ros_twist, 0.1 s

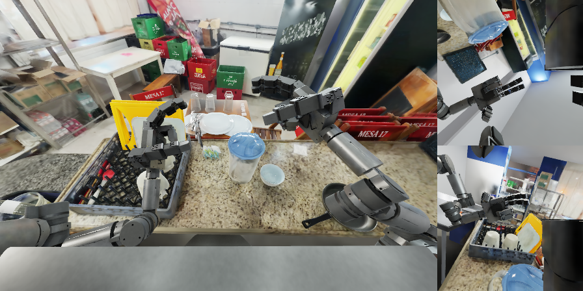R 388 -132 496, -17 95 -27, -82 2 58, 162, tips -101 3 163, -214 -172 119, -193 -198 119, -51 -80 42, -35 -101 42. L 386 107 417, 3 -99 15, 99 1 -16, 137, tips -106 19 158, -183 167 133, -160 190 135, -47 84 40, -28 103 41. Base. Camera 35 1 744, 68 -1 -73, 0 -100 1

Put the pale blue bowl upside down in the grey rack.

right_twist: {linear: {x: 0.131, y: -0.071, z: -0.487}, angular: {x: -1.44, y: 0.12, z: -0.44}}
right_gripper: {position: 0.162}
right_thumb: {thumb_x: 0.000, thumb_y: 0.000, thumb_z: 0.000}
right_index: {index_x: 0.000, index_y: 0.000, index_z: 0.000}
right_middle: {middle_x: 0.000, middle_y: 0.000, middle_z: 0.000}
right_ring: {ring_x: 0.000, ring_y: 0.000, ring_z: 0.000}
right_little: {little_x: 0.000, little_y: 0.000, little_z: 0.000}
left_twist: {linear: {x: 0.000, y: 0.000, z: 0.000}, angular: {x: 0.00, y: 0.00, z: 0.00}}
left_gripper: {position: 0.136}
left_thumb: {thumb_x: 0.000, thumb_y: 0.000, thumb_z: 0.000}
left_index: {index_x: 0.000, index_y: 0.000, index_z: 0.000}
left_middle: {middle_x: 0.000, middle_y: 0.000, middle_z: 0.000}
left_ring: {ring_x: 0.000, ring_y: 0.000, ring_z: 0.000}
left_little: {little_x: 0.000, little_y: 0.000, little_z: 0.000}
cmd_vel: {linear: {x: 0.000, y: 0.000}, angular: {z: 0.00}}
